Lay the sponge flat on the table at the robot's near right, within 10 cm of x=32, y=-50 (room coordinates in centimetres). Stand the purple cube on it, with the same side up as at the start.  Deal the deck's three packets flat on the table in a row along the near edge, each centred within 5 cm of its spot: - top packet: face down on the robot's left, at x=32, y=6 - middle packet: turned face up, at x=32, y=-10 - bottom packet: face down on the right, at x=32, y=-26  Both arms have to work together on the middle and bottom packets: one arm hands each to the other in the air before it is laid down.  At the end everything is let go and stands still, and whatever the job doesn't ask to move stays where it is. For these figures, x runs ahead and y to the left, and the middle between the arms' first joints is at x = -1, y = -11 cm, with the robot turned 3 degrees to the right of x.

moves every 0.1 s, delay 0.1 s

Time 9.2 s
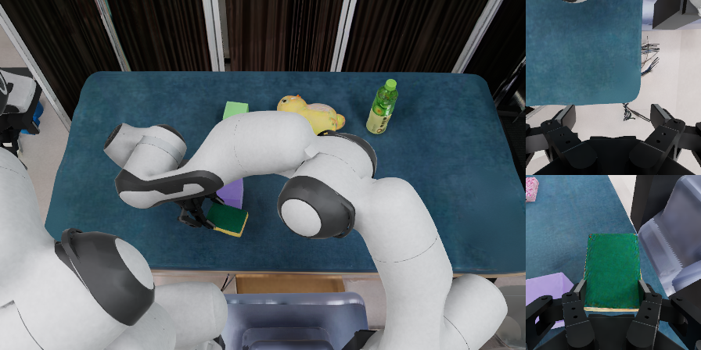C559 R472761377562576480469500405054e527657345 L378691381502600499498499400085e444619281

R536500497500497500490
R536501498501497500490
R537500499501497501490
R537500498501497501490
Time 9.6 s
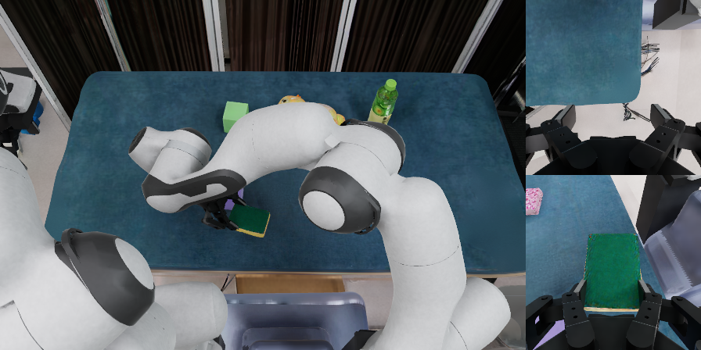C559 R486761376563576482473500404054e535647343 L378691381502600499498499400085e444619281

R537500498500497501490
R537500498500497500490
R537500498501497500490
R537500498501497500490
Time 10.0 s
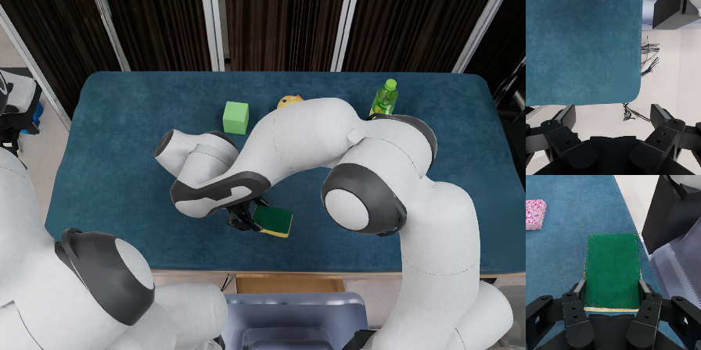C559 R501761376563576484476500403054e543639339 L378691381502600499498499400085e444619281

R536500498501497501490
R537501499
R537502500501497500490
R537503500500497500490
